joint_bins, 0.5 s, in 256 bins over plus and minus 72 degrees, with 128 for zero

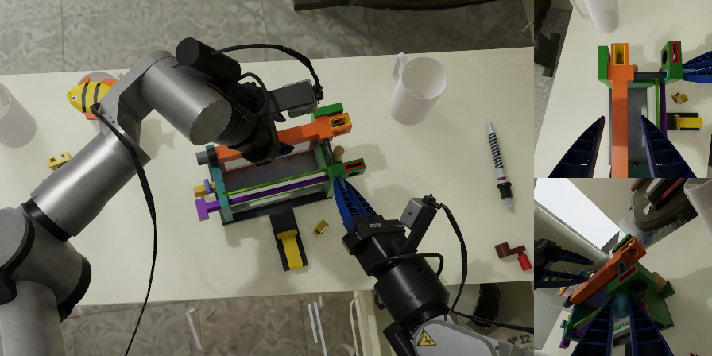R joints -20 -52 67 -107 73 37 72, 413 -83 133, 86 46 -21, 19 -68 -71, 16. L joints -65 36 -46 -72 77 69 124, 490 15 168, 14 -48 -87, -96 -29 0, 45. Camera 138 31 1125, 28 1 -96, 2 -100 0

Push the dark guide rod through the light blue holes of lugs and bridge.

129 128 128 128 129 128 128 97 128 128 128 128 128 128 128 113
